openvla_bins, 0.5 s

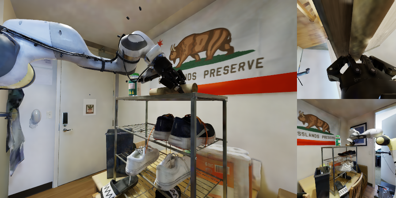R 148 -38 496, 60 76 -23, 71 -38 59, 34. Camera 594, 2 -100 3

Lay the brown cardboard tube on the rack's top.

128 128 128 129 128 128 159
